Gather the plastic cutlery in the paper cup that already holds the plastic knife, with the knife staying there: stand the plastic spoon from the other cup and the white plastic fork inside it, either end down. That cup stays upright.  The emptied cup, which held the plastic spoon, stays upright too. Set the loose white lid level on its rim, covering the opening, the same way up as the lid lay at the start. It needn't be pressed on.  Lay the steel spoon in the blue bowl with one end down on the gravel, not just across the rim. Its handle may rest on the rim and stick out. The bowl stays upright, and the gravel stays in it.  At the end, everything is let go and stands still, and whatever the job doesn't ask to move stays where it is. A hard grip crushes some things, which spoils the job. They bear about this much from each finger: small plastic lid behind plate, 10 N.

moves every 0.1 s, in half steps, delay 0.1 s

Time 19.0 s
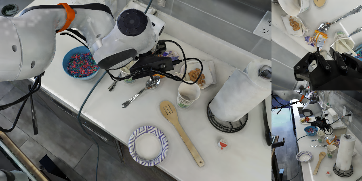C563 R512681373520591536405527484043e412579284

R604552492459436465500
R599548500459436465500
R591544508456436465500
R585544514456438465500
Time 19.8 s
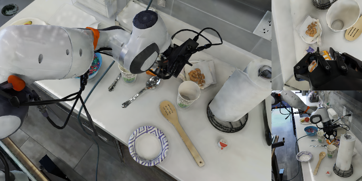C563 R536698371538592514445534424043e426594295

R551550514494490495500
R537522511498494497500
R526500509
R519490506
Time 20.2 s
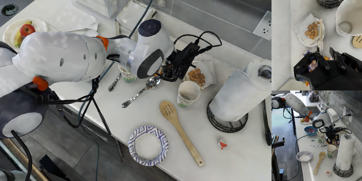C563 R541707372539591512450532419043e431601299

R514490503
R513494501
R509498499
R506502498
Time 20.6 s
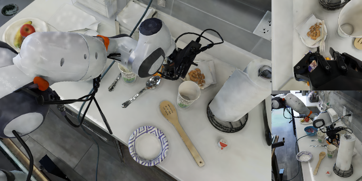C563 R542706373541591513452533419043e431602299

R503504498
R501504497
hold
hold
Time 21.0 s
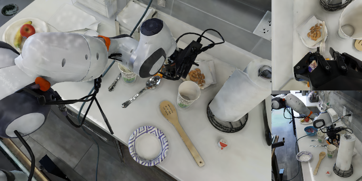C563 R543706373541590513452533419043e432602299

R496498501
R496498501
R496498501
R496500501
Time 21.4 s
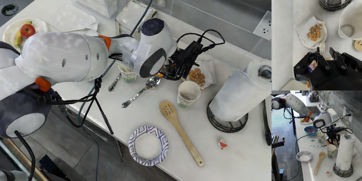C563 R543706372540591512451533419043e432602299

R497500502
hold
hold
hold
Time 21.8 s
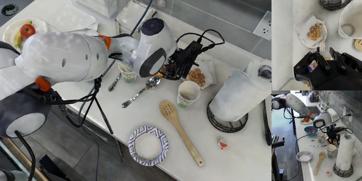C563 R543706373540591512451532419043e432603299

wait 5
R508518504492500506500
R516536509482498510500
R526552513484498509500
R535564519489498505500
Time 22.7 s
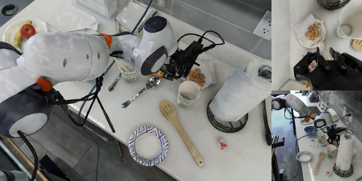C563 R543708372536593508450527417043e433604300

R534564518494498502500
R532558515
R525538512
R520518508
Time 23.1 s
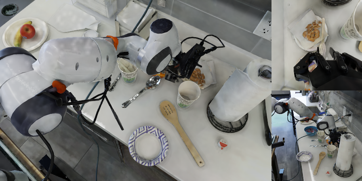C563 R546716373534594505450522416043e436612303

R515506507
R509500506
R506498505499500498460
R503498505499500498460
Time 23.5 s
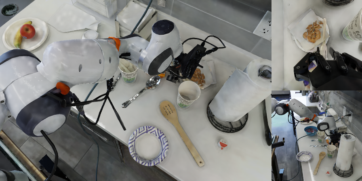C563 R547717374534594505450522416042e437614303

R502500503499500498460
R501502504499500498470
R499504503499500498477
R499504503499500498477
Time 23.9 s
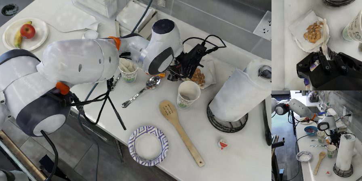C563 R547716374534594505450523416024e437614303

R499504503499500498477
R499504503
R499502503
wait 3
R505500497
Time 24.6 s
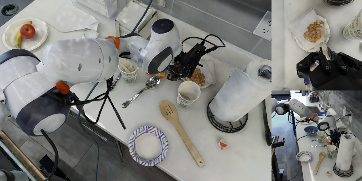C563 R547717375534594505451522416024e437614303

R505500497
R504500499
hold
hold
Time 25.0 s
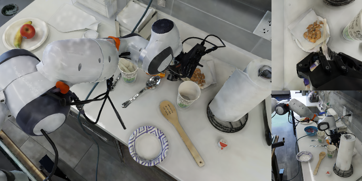C563 R547717374535594505451522416024e437615304

hold
hold
hold
R499476503
R496450505
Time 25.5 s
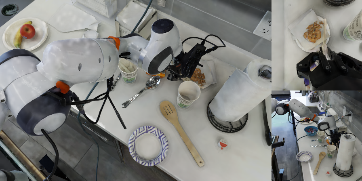C563 R547717375535594505451522416024e437615304

R490410510501502502490
R478378510502502506490
R447368512515512519490
R419374517526522531490
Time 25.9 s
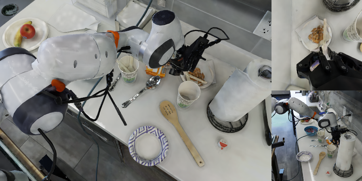C563 R548706377536593505450524417024e436612303

R395394516538530542490
R381414511546534549490
R374426504548536552490
R371430499549538554490
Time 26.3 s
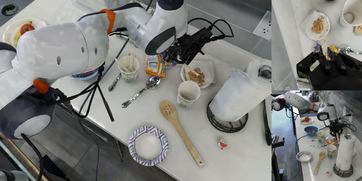C563 R539691383522596520433529431024e433603298

R371428496549538554490
R370426495548536552490
R374424487548536552490
R377422480547536550490
